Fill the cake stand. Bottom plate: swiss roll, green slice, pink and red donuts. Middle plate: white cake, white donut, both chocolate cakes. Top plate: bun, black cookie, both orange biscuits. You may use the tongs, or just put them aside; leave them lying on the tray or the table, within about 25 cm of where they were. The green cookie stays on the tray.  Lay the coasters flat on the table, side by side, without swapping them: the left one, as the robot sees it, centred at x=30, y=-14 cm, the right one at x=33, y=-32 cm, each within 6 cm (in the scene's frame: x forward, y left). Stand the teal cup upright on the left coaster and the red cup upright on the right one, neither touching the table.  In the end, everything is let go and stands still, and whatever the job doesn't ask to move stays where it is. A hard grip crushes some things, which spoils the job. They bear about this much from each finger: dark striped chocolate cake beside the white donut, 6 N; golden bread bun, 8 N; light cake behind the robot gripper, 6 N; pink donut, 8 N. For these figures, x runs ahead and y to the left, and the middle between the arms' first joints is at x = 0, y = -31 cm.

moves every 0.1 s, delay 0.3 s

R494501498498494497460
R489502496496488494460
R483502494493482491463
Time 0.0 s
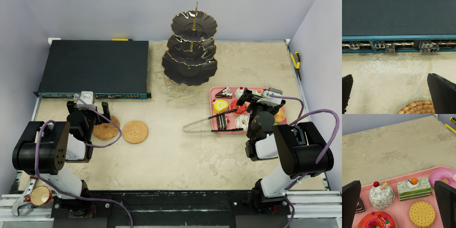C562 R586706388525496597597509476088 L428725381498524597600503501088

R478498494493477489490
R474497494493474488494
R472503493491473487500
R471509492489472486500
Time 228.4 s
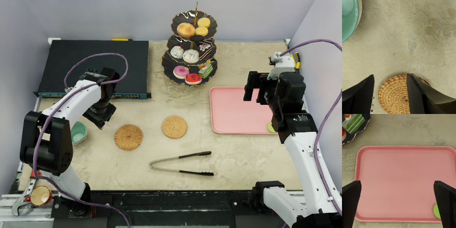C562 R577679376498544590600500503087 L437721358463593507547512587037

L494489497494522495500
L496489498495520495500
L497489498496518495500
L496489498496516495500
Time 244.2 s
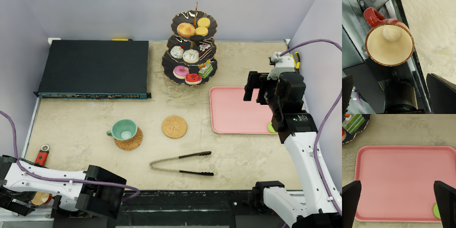C562 R577679376498544590600500503087 L399715291477597507531500595086

L497509501
L494519501
L492527502
L489530502
L487526502
L487522503
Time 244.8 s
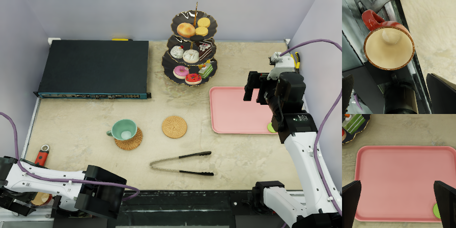C562 R577679376498544590600500503087 L399718291478597508531500595086

L487517503
L489515503
L491510502
L494505501
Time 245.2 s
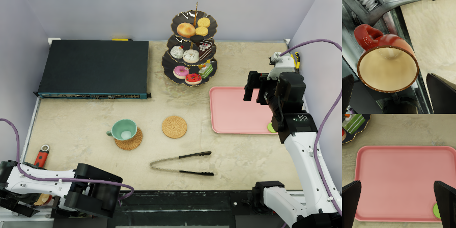C562 R577679376498544590600500503087 L398726292479597508531499595086

L496502501
L498501500
L499501500500499500495
L500501500500499499495
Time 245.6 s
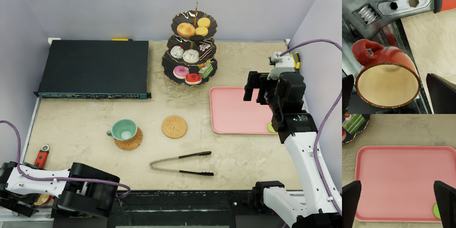C562 R577679376498544590600500503087 L396729292477597508531499595086

L501501500500499499490
L501501500500499499490
L501501500500499500490
L500500500500500500490
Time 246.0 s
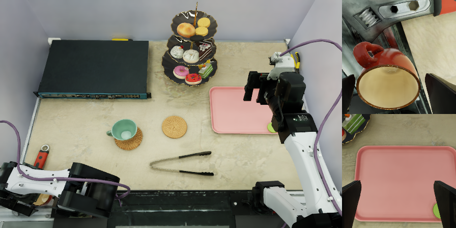C562 R577679376498544590600500503087 L395729292477597508531500595082

L500500499500500500490
L500500500500500500490
L500500500500500500490
L500500500500500500490
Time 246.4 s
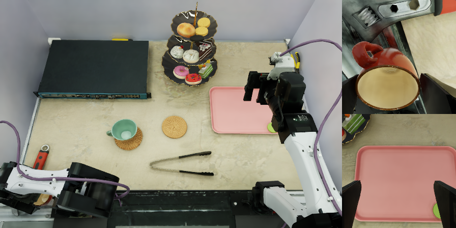C562 R577679376498544590600500503087 L395730292477597508531499595070

L500500500500500500490
L500500500500500500495
L500500500500500500495
L500494499500500500495
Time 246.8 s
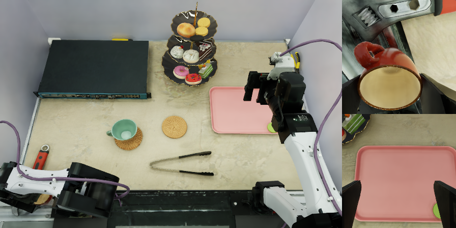C562 R577679376498544590600500503087 L395730292477597508531499595063

L500489500500500500505
L500479500
L500469500
L498461500
L498459500
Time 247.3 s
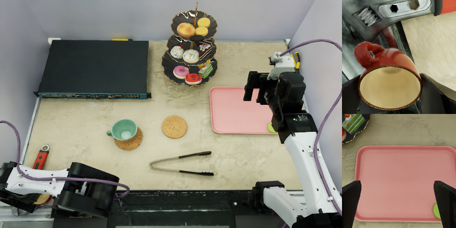C562 R577679376498544590600500503087 L396730292478597508531499595063

L501470499
L504481499
L505489499
L503491500
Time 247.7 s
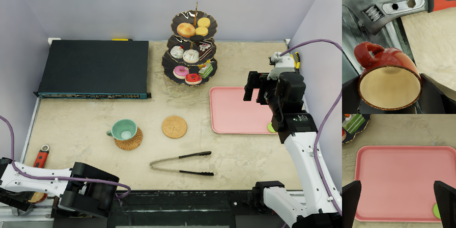C562 R577679376498544590600500503087 L394721293476597508531499595063

L500491500
L499491500
L498491500
L498493500
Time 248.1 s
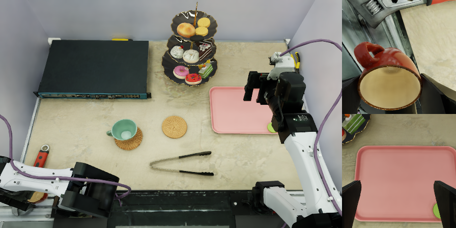C562 R577679376498544590600500503087 L396719292479597508531499595063

L499496500
hold
hold
hold
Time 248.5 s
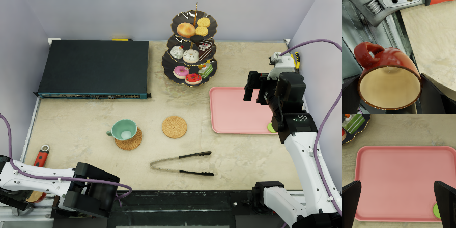C562 R577679376498544590600500503087 L395717292477597508531499595063

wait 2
L505498513500504500500
L511496526500508500500
L517493538500512500500
L519492540499510500500
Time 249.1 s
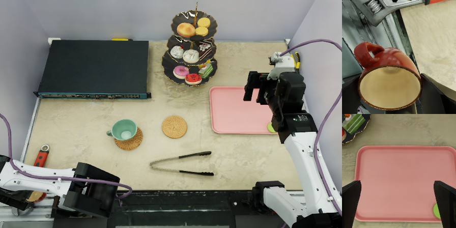C562 R577679376498544590600500503087 L395717292478597508531499595063

L520492537499507500500
L520493534498504500500
L521494532497504500500
L522494532497504501500
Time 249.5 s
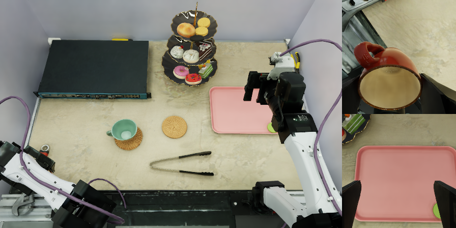C562 R577679376498544590600500503087 L401715305479597515549497587063

L523494531497505501500
L524494530498505502500
L526494528498505502500
L528494526498505502500
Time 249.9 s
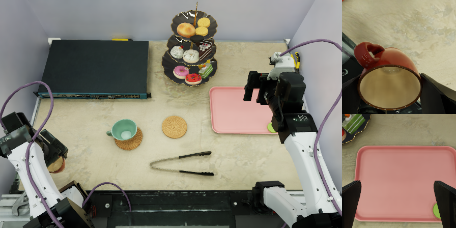C562 R577679376498544590600500503087 L409712317483597517562497579063

L530494524498506502500
L531495522498506503500
L533495520498507503500
L534495518498507503500
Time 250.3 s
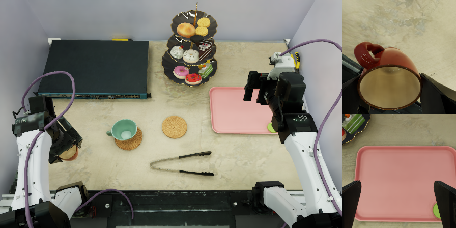C562 R577679376498544590600500503087 L419710327486597519572497569063

L534495517499507504500
L534496516499507504500
L535496516499507504500
L534496517499507504500
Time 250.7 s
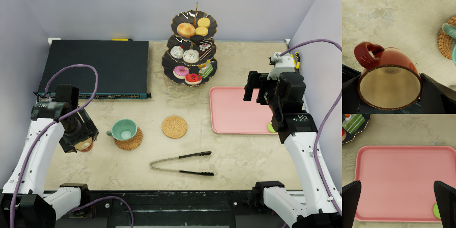C562 R577679376498544590600500503087 L432707334489597521581497558063

L534497518499508504500
L535498518500509504500
L535500517500509504500
L536501517500510504500
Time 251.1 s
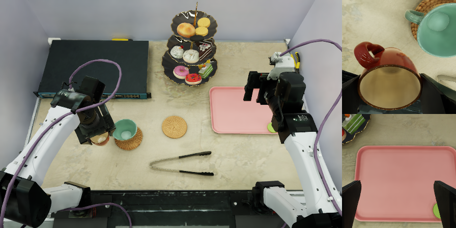C562 R577679376498544590600500503087 L445705339492597521589497546063

L536502519501510504500
L537503520501510504500
L538505521502510504500
L538506522502511504500
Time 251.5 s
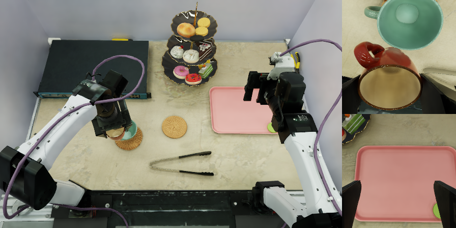C562 R577679376498544590600500503087 L458704344495598521594497534063

L539509522503512503500
L539510523503512503500
L539511523503513503500
L540512523503514503500
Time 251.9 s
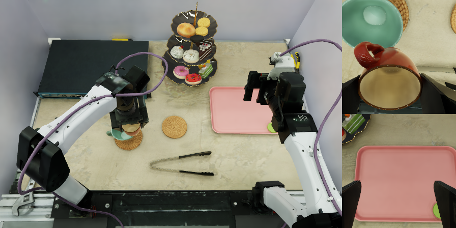C562 R577679376498544590600500503087 L471705349497598521598498521063

L541513522503514502500
L541514521503515502500
L541515521503515502500
L542515521503515502500
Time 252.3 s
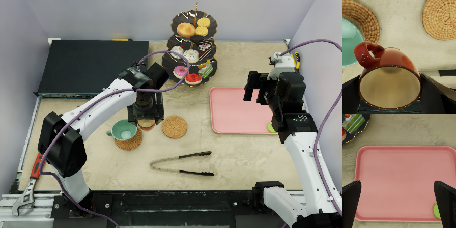C562 R577679376498544590600500503087 L484707355499598521600499509063

L541519519502515501500
L539522517502514501500
L526519511501510501500
L519522507501508501500
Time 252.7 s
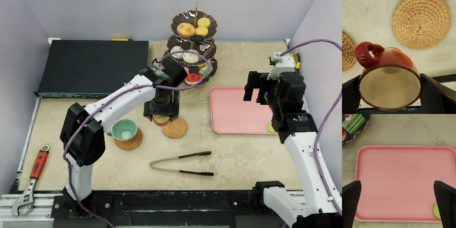C562 R577679376498544590600500503087 L497711361502597522600499495063

L513523505502506501500
L513524506502505500500
L511523504502504501500
L508525501501503501500
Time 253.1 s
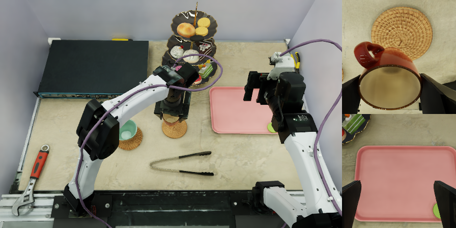C562 R577679376498544590600500503087 L504717364503598522599500485063

L504525499
L502525498
L501525497
L501521497
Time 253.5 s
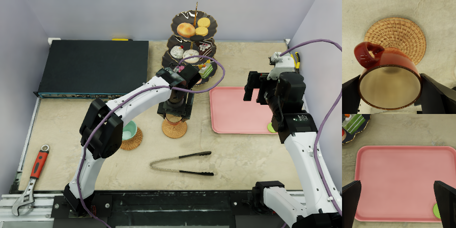C562 R577679376498544590600500503087 L507720366506597524598498483063

L501522497
L501522497499501503500
L500524496499501503500
L499522495499501503500
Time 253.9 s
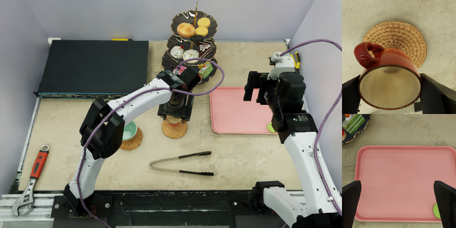C562 R577679376498544590600500503087 L507723367506597524598498482063

L499519495499501503500
L499516496499501503525
L500514496500501502525
L500514496500501502520
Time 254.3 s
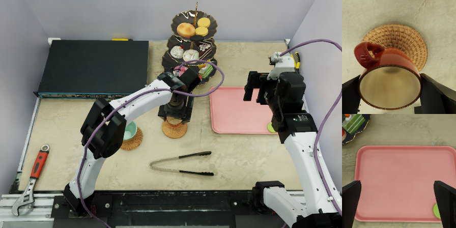C562 R577679376498544590600500503087 L508725367506597524598498482063

L499514496499501503500
L498512496499501503500
L498509497
L498507499
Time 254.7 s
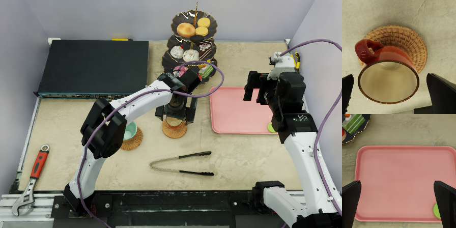C562 R577679376498544590600500503087 L508726367506597524598498482087

L497504500
L498501501
L498500501
hold
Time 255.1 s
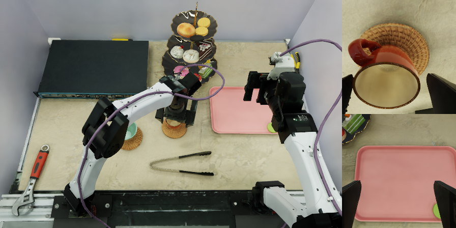C562 R577679376498544590600500503087 L508729365505597523598499481087

hold
hold
hold
hold
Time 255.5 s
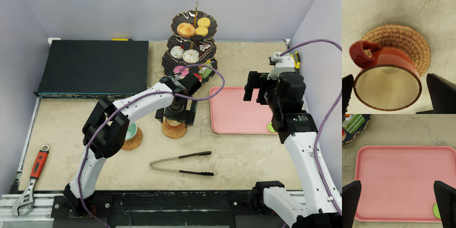C562 R577679376498544590600500503087 L508729366504597523598500481087

L500490498
L499482496
L499472493
L499461491
L500450489
L501441488503499497500
L500436484503499497500
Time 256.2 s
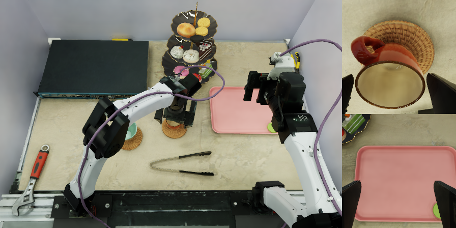C562 R577679376498544590600500503087 L507729364502598521598502481087

L499433481503498497500
L498436480502498497500
L495442478501497498500
L494455484501497498500
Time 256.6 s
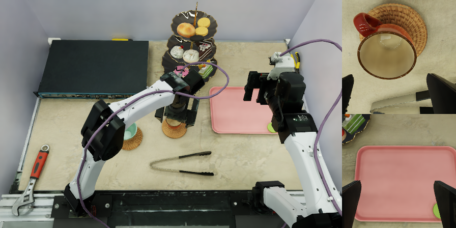C562 R577679376498544590600500503087 L508719361502598522598502479087

L494467489501497498500
L494475493501497498500
L496478496502497497500
L498478498502497497500
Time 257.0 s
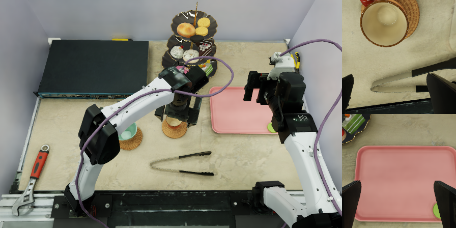C562 R577679376498544590600500503087 L508708356503598522598502478087

L499478499503497496500
L499479499503498496500
L499484499502499497500
L500491500
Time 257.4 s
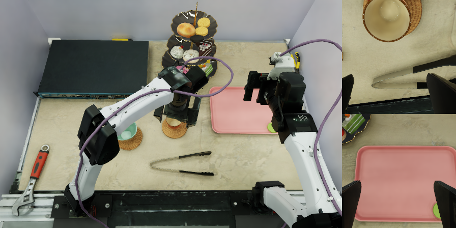C562 R577679376498544590600500503087 L507707356502598521598503479087

hold
L501506501
L500507500
L500507501
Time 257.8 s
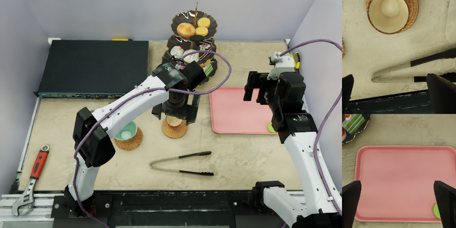C562 R577679376498544590600500503087 L507701355505597524598500481087

L500507501
L500507500
L500506500
L500506500
L500506501
L501506500
L500504500
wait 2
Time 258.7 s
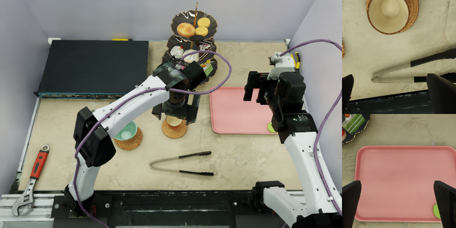C562 R577679376498544590600500503087 L507701355504597524598500481087

hold
hold
hold
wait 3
L501498500
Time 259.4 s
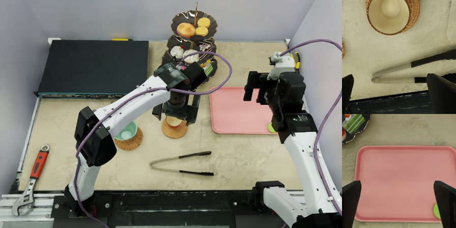C562 R577679376498544590600500503087 L507702355504597523598501481087

L501498500
hold
hold
hold
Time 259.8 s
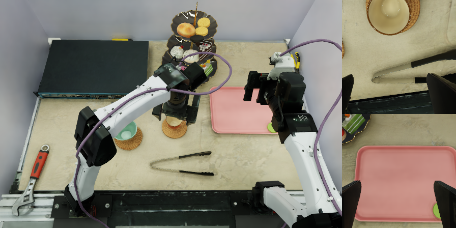C562 R577679376498544590600500503087 L507702355504597523598501481087

done
